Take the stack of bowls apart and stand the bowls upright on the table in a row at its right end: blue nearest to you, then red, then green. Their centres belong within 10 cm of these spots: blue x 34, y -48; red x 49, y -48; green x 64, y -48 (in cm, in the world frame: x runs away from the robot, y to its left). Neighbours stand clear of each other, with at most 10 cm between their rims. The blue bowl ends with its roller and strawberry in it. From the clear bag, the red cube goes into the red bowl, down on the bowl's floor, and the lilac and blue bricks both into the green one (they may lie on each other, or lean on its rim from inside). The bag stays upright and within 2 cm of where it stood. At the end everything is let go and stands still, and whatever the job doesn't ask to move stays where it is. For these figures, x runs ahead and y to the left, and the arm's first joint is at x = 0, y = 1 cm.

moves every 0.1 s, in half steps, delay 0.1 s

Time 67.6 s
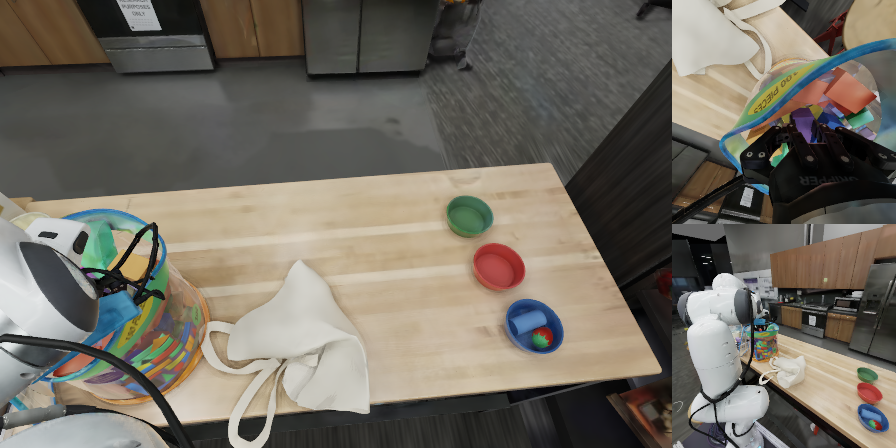C557 R401649302490599511423500437031e495566214

R499376501
R497362503
R494358503
R493376504
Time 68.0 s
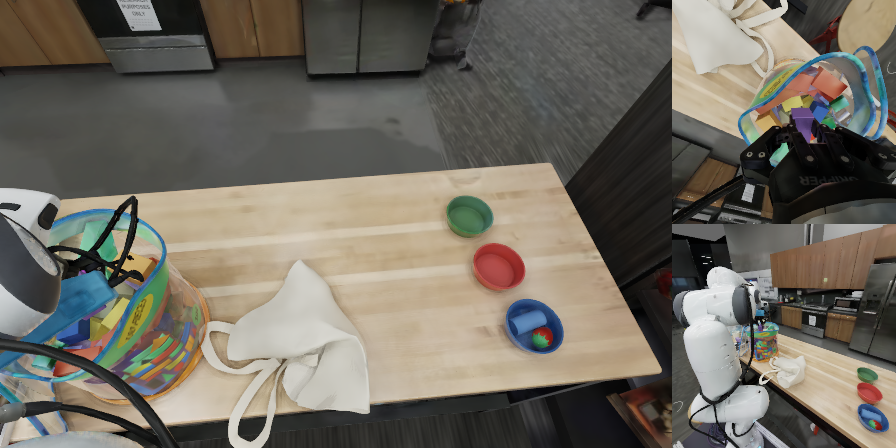C557 R402630301490599512423500437031e497566212

R491394506
R490436507
R490470510
R487496510
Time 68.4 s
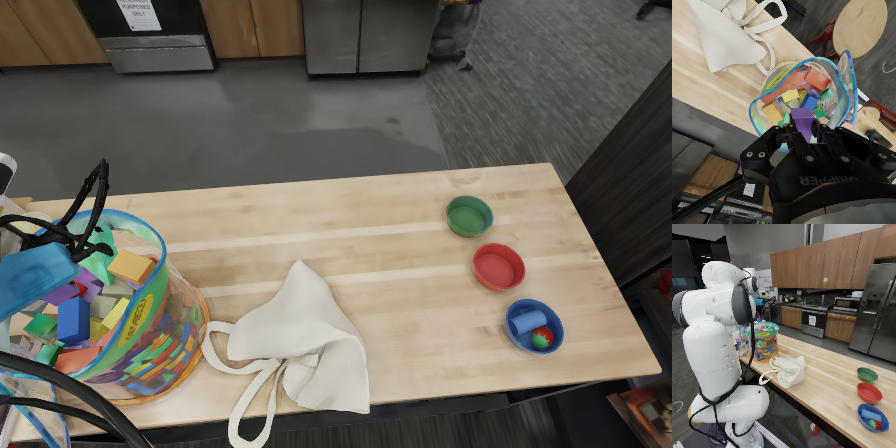C557 R403616300490599512423500437031e498566212

R486506511
R486508511
R486506511
R487504510
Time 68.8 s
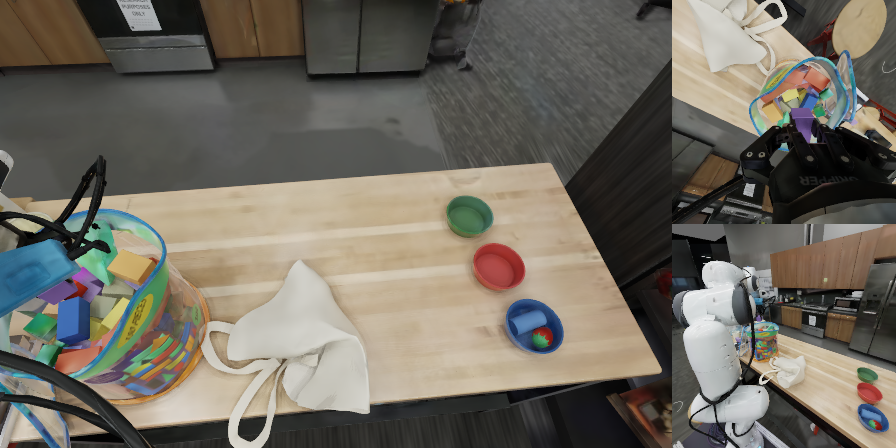C557 R402616301490599512423500437031e497566213

R491502508
R496500504
hold
R501496499
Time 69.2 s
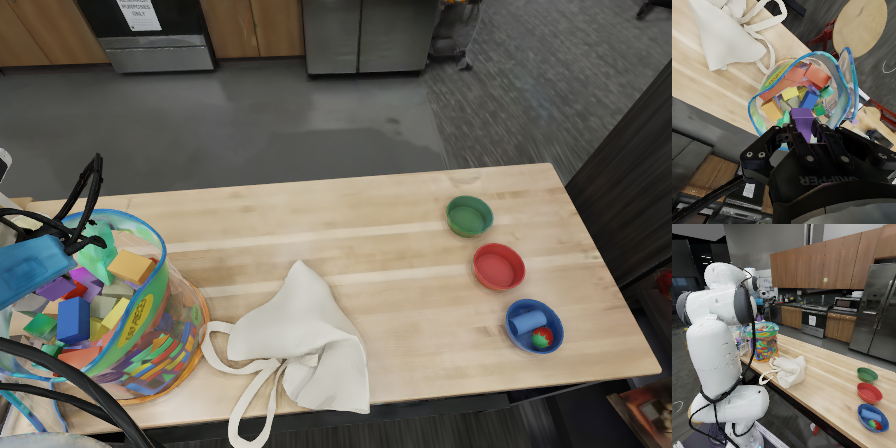C557 R401617302490599512423500437031e495567214

R503498497
hold
hold
hold
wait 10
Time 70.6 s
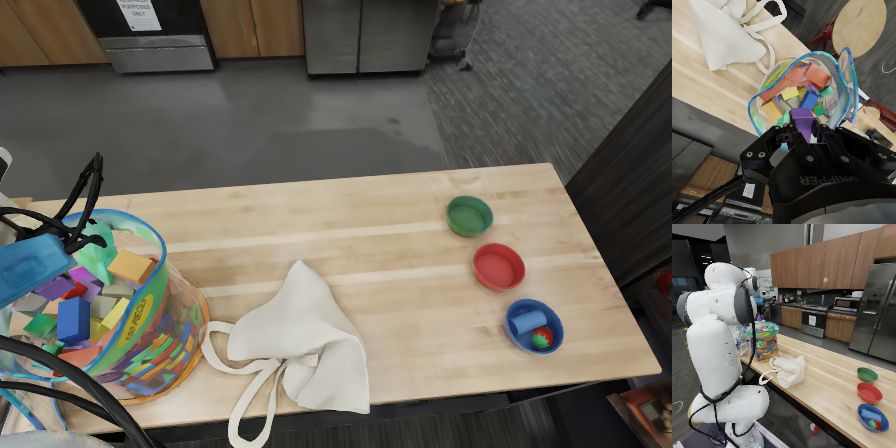C557 R401617302490599511423500437031e495567214

hold
hold
hold
hold
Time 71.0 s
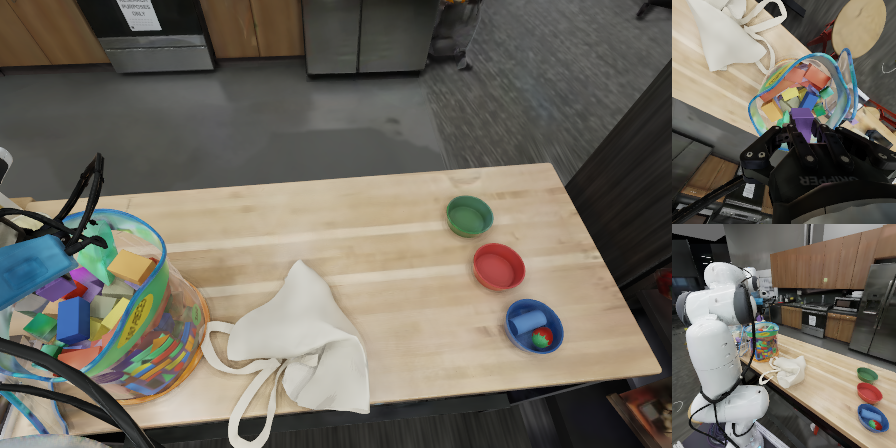C557 R401617302490599511423500437031e496566214

R503504511e497502506
R518512544500506500490e493506515
R544526591500516500490e488510531
R577546645500526500490e484518555
R612568698500534500490e481526578
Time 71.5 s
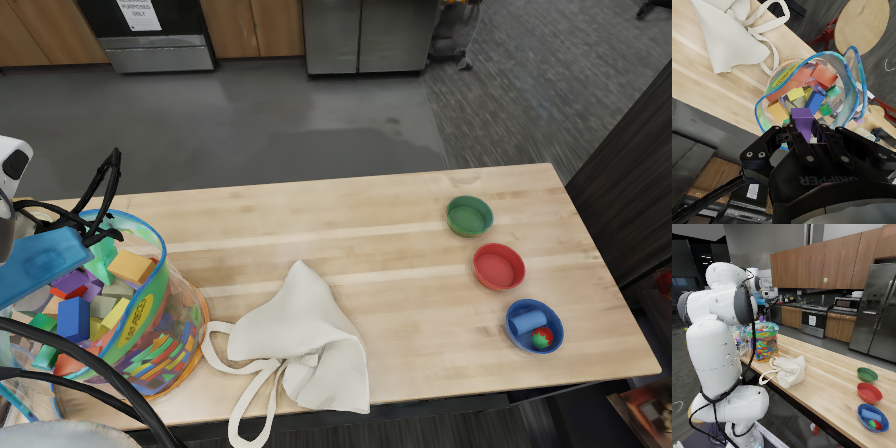C557 R408619310492599512419500442031e496567217

R652588737500542500490e483536600
R609568681500530500490e483532586
R637574693501534501490e492540597
R683582705501542501490e507550610
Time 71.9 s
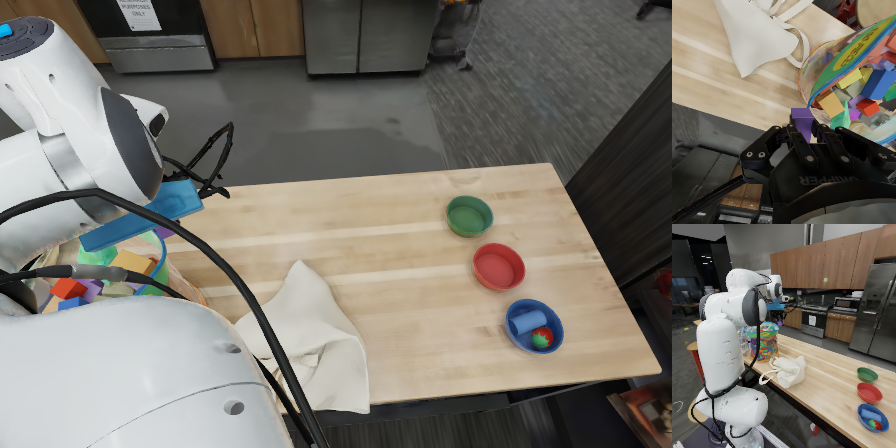C557 R432631339495599512409500458031e497570226

R642562660501532501490e506542589
R701582678501538501490e524552605
R752598682501546501490e544562614
R695576640503536500490e534554592
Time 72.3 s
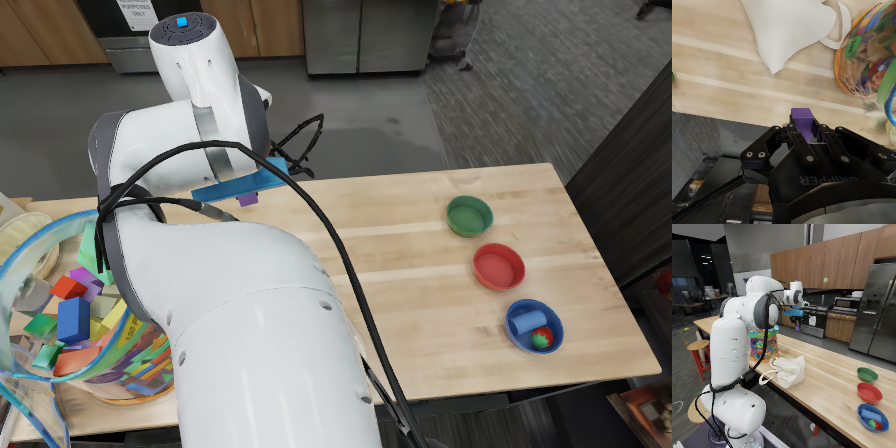C557 R471644365498599513402501481031e502576239

R748594638501540501490e557564598
R787606623501544501490e575572597
R717580593503534500490e558560577
R759594580504538501490e578568577
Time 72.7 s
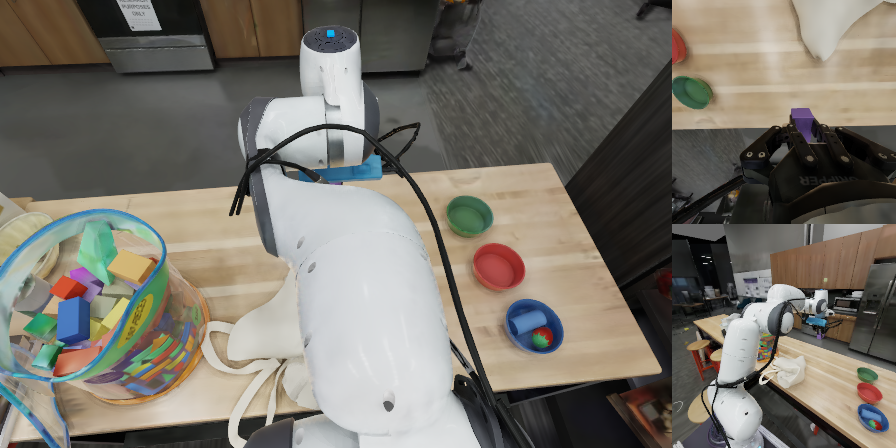C557 R509657378501599513400501501031e511582248

R779600560504540501490e591574571
R704574547504530501490e570562555
R727582530503530503490e583568551
R725582516504530501490e584568544
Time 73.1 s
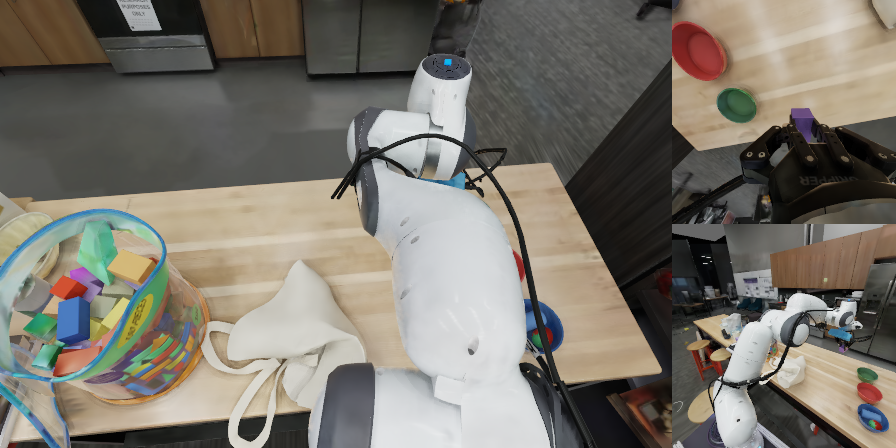C557 R548669381503599513402501519031e523588255

R726582503503532500490e586570537
R701576497503528500490e579564529
R637556503503518500490e558554525
R565534518504508501490e532540522
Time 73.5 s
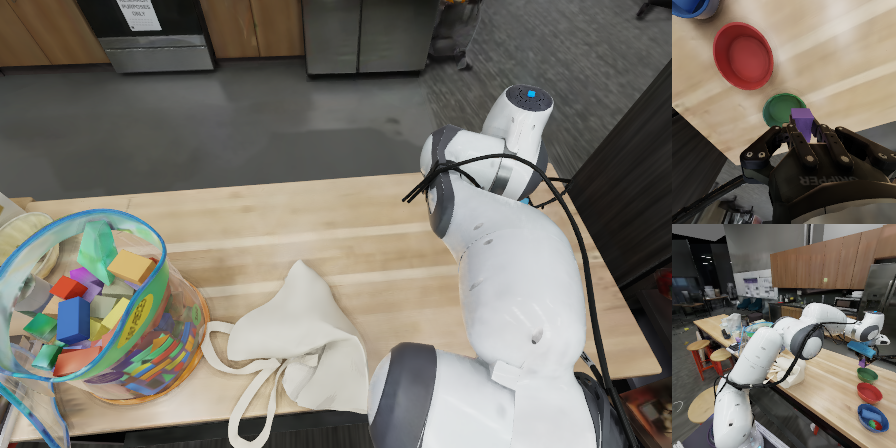C557 R582680376505599512406501534031e533594257

R511516528
R490506532
R487504530
R494504525
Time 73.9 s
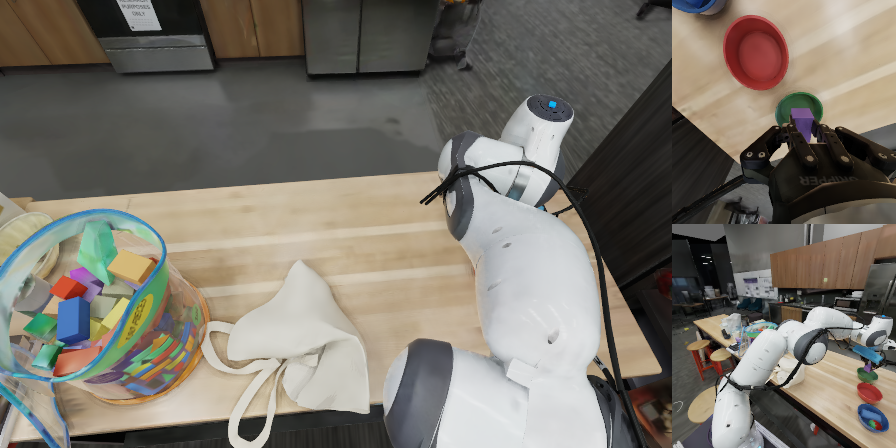C557 R583681377505599513406500535031e536596258

R497508523
R498508518
R498508516
R501506510
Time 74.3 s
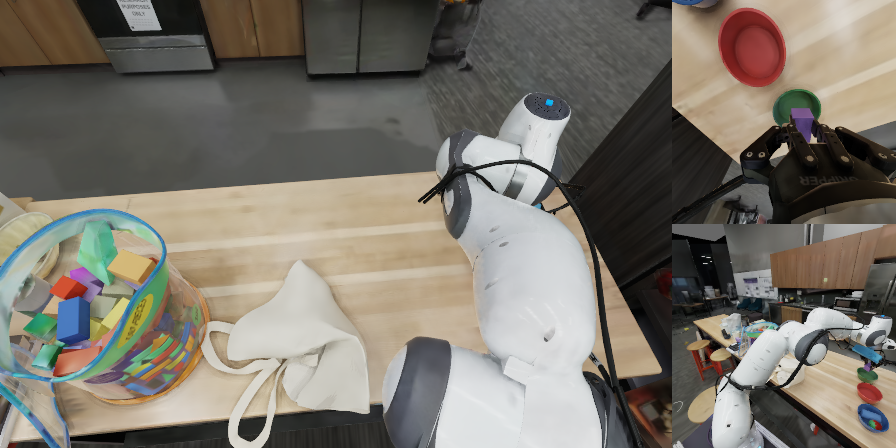C557 R583682379505599514406500534031e536598259

R501502504
hold
R500496497
R500496497
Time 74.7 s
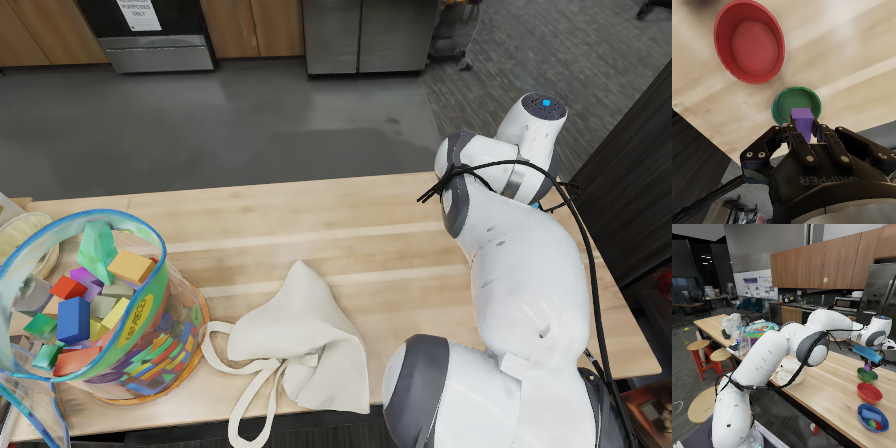C557 R583682380505599514406500534031e537599260

R500498494
R500498494
R500498494
R500498494
R500498494
R500498494
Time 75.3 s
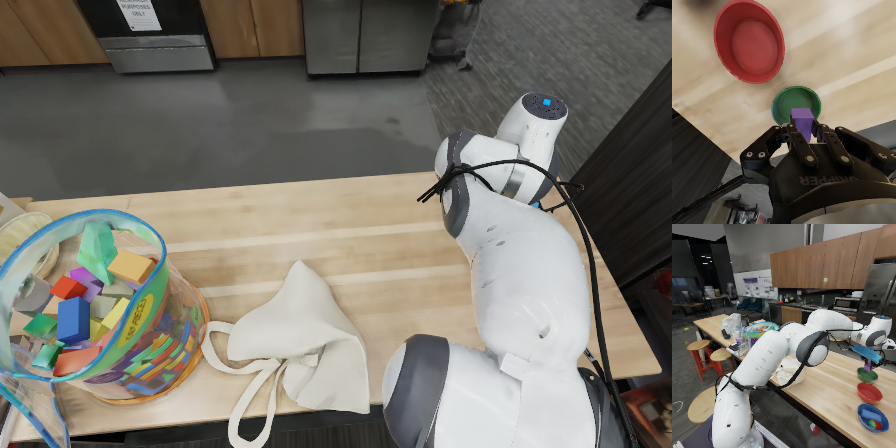C557 R583682380505599514406500535031e537599260

R500498494
R500498494
R500498494
R499498496
R499498496
R499498496
R499500496
R499500496
R497500494
R499500496
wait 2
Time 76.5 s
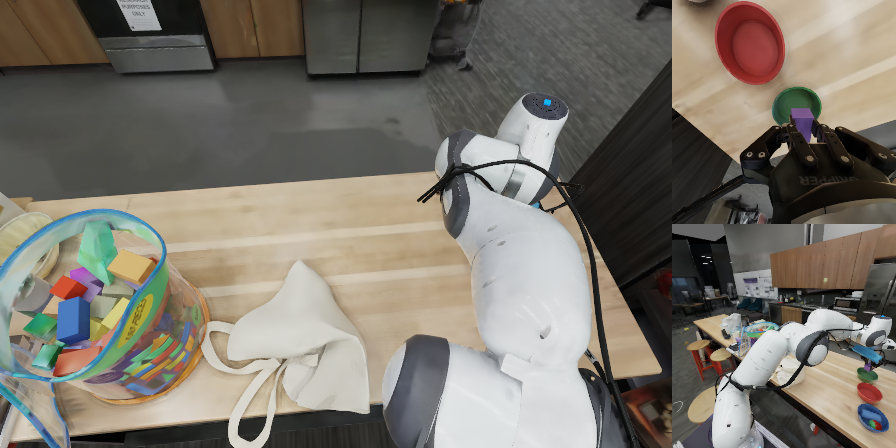C557 R583682380505599514406500535031e537598260

R499524499
R499546499
R500562500
R504570507
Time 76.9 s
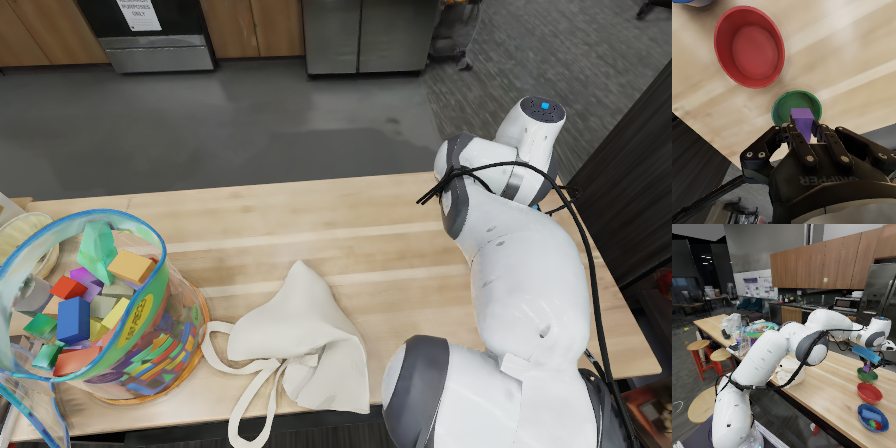C557 R582685378504599512406500535031e537599260

R507572513
R508574517
R507568518
R507562521
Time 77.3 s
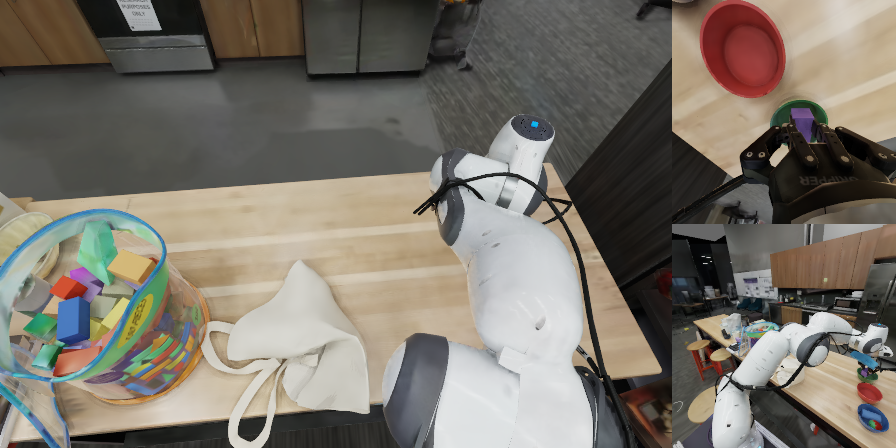C557 R582696377504599512406500535031e537600261

R507548521
R507538521
R507528521
R507522521
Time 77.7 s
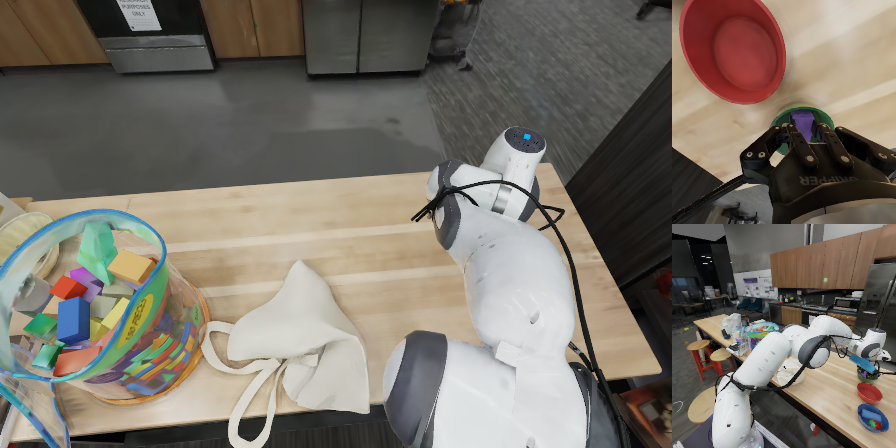C557 R582700377504599512406500535031e537602262

R507518521506500497518
R507516521506500497518
R508514520504500499518
R508514520504500499511
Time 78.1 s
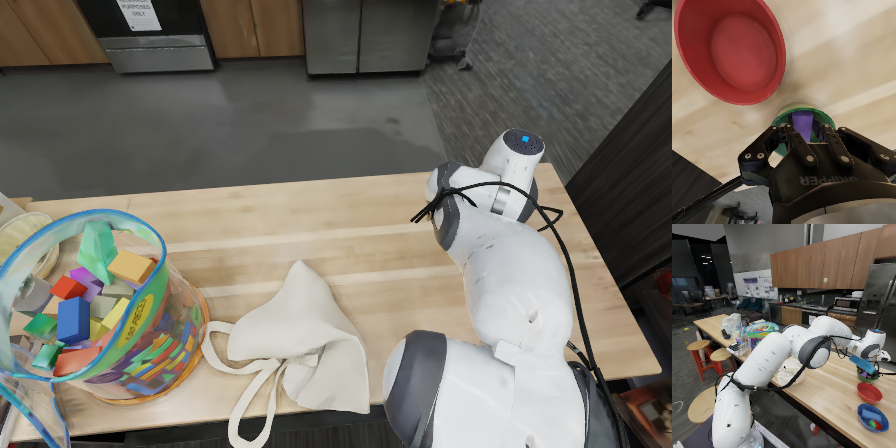C557 R582701377504599512406500535047e537602262

R508514520
R507512518
R505508517
R504502513
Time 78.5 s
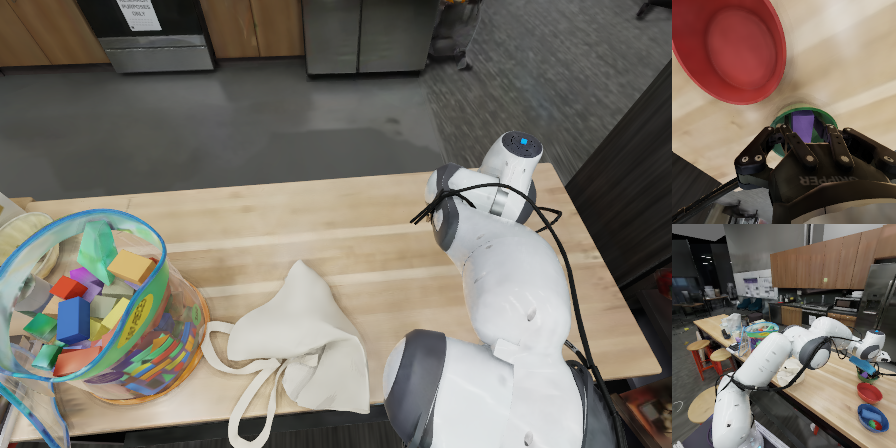C557 R583702378505599513406500535048e538604263

R503498509
R501496504
hold
hold
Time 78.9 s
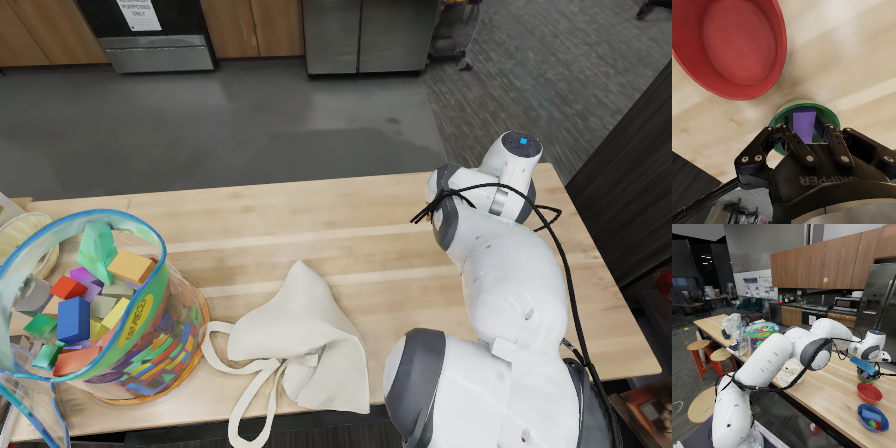C557 R583702380505599514406500535048e538605263

R497480497
R499462496
R497426494
R496396490
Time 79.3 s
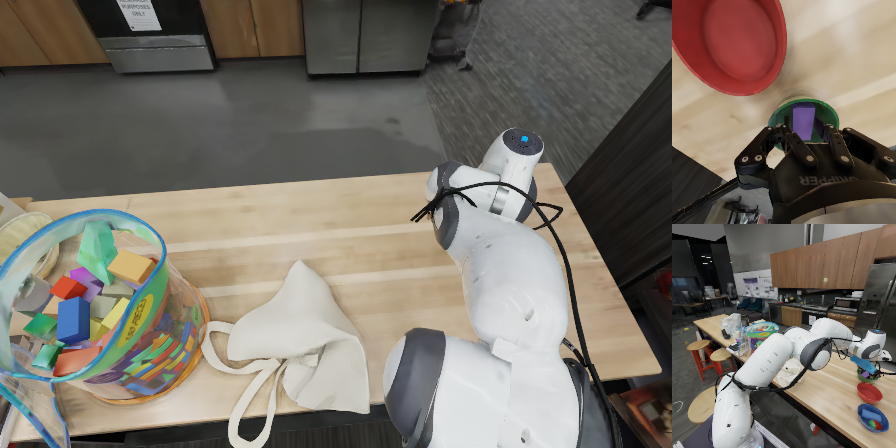C557 R584699381506599515406500535048e538604263

R495380486
R493376482
R493414479
R493452479
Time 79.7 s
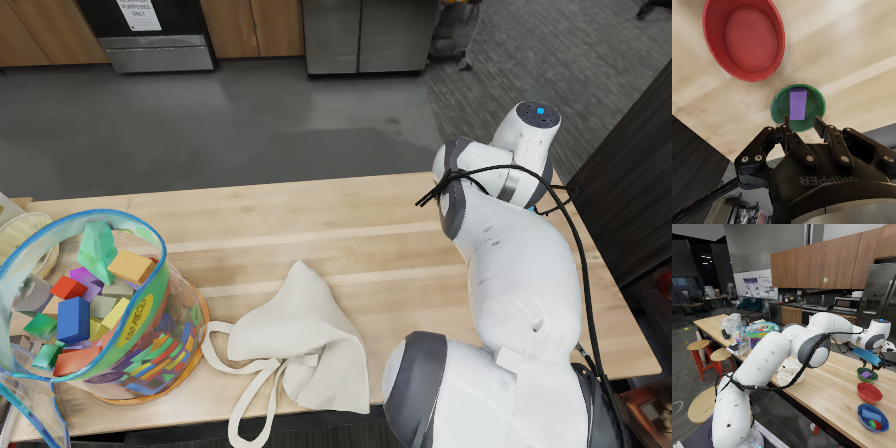C557 R584683382506599516406500535048e537601261

R495484480
R496498482
R496500482
R496498484
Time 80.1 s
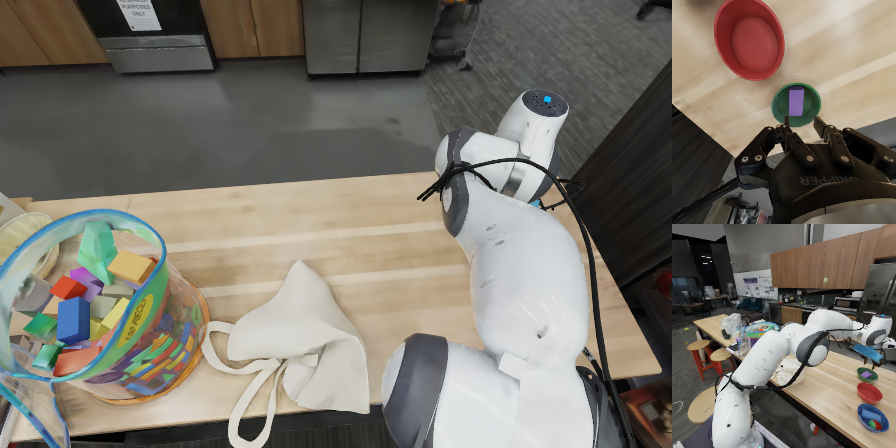C557 R583681381505599514406500535048e537599260

R497496489
R499496490
R499494490
R499494493
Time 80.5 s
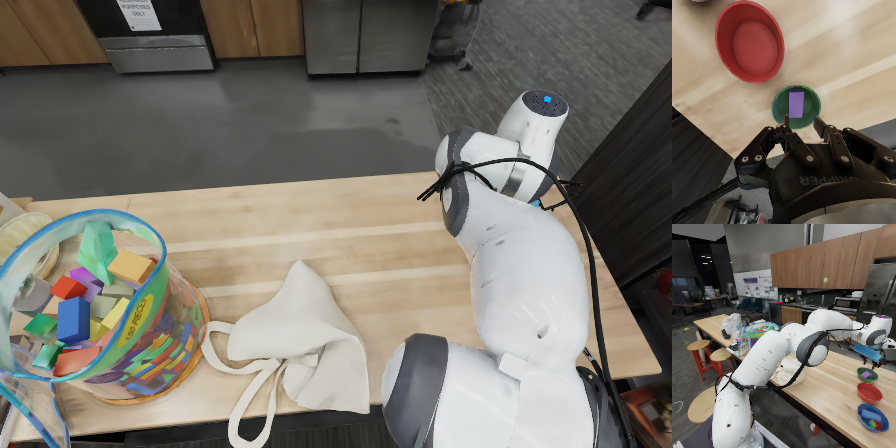C557 R583681380505599514406500535048e537599260

R500496494
hold
hold
hold
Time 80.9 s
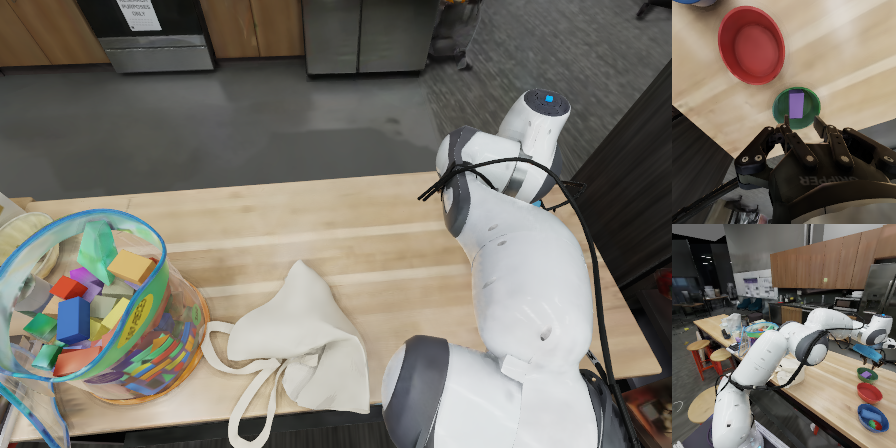C557 R583680379505599513406500535048e536598260

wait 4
R484496507e493498501
R440484519500494500500e477492503
R371464536500488500500e453484504
R287442548500482500500e424472502
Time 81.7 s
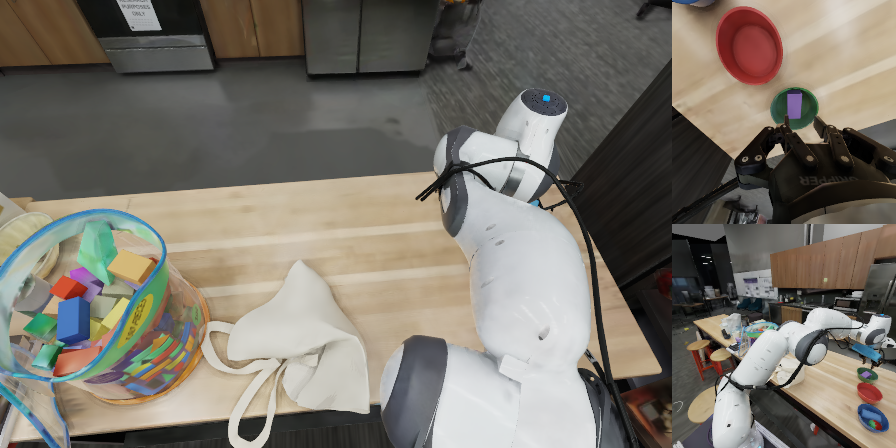C557 R578679381504599514406500533048e533597260

R207418546499476499500e395460496
R270434528499482499500e417466492
R237422508497478497500e407460482
R202414480497474497500e399454468
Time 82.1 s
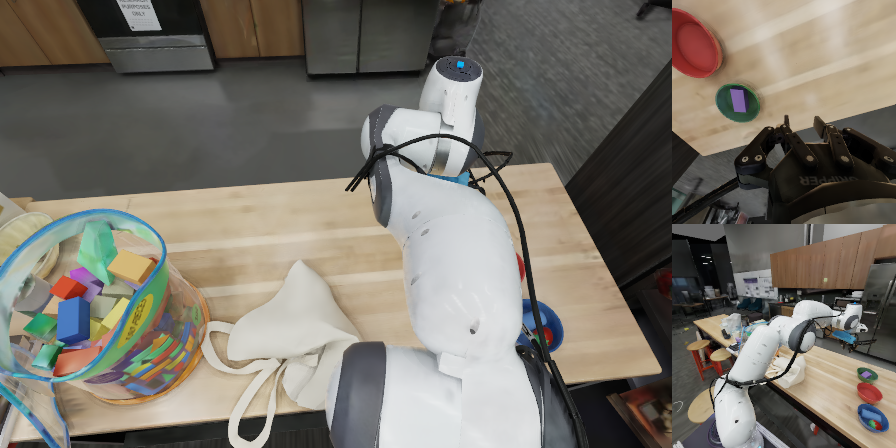C557 R536668388501599515402498522048e520593259

R275434476497480497500e424466474
R218418451497476494500e409458458
R179406414497472494500e400452441
R254428425499478496500e424464451
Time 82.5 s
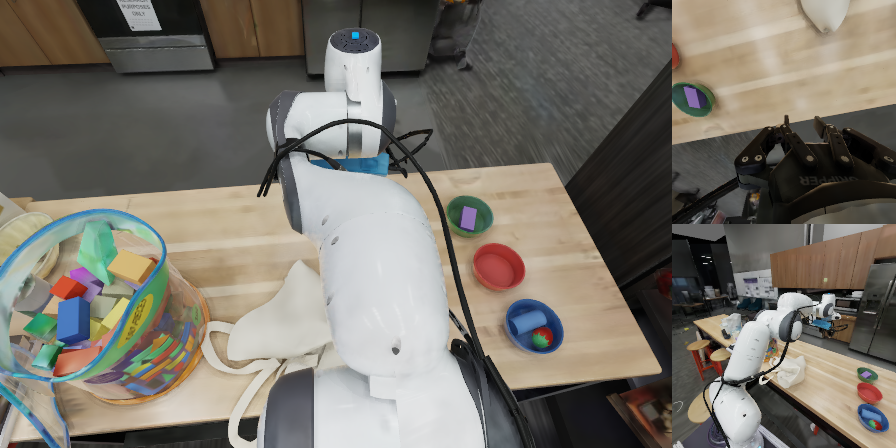C557 R492656384499599514400498509048e506587254

R214414387500474494500e419456434
R326444416500482494500e451470453
R282428374500476494500e443464436
R246412328500472494500e440460419
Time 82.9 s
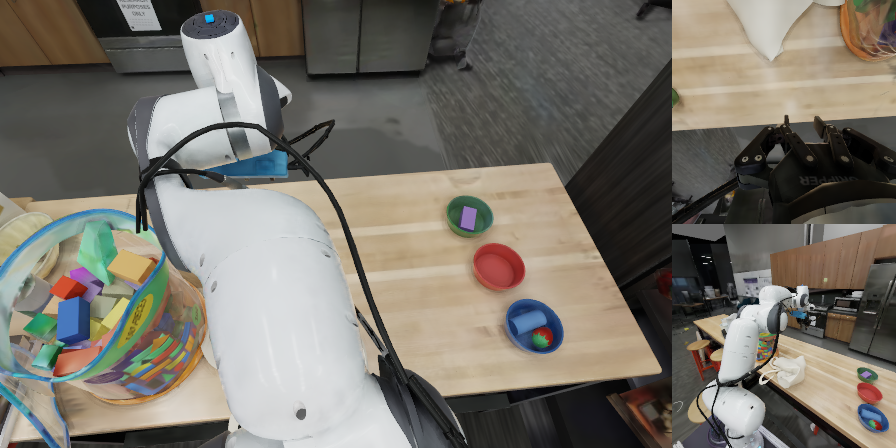C557 R452644369498599514400498496048e495582246

R301430359501478496500e453468434
R286420320501476496500e456464420
R300418298501474496500e466464413
R362442347501482496500e477474436
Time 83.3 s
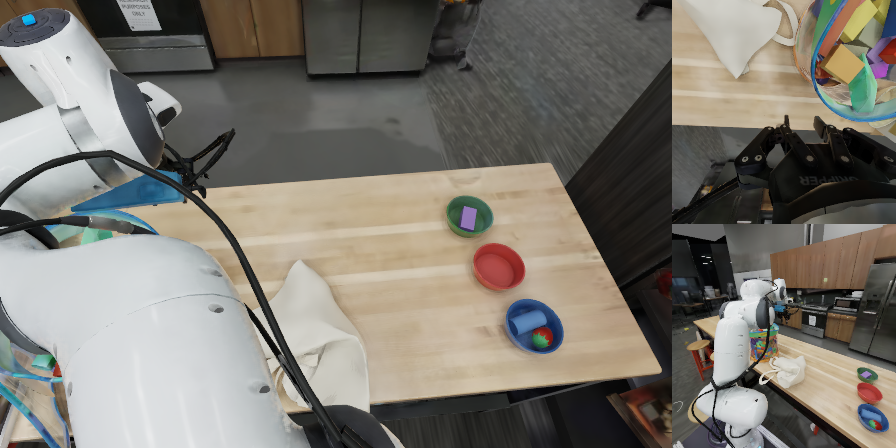C557 R415631342496599513402498482048e487577235

R365438330504480496500e483474430
R382440327504482496500e490474432
R389442323503480497500e492476435
R410448342504484496500e497480442
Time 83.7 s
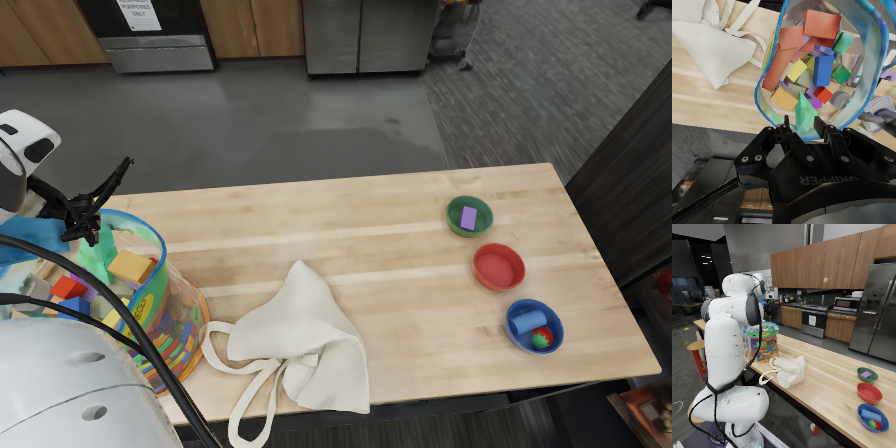C557 R393621314494599512404498471048e484573225

R446464390504488496500e501486460
R479482447503494497500e502492479
R499498487
R506504506
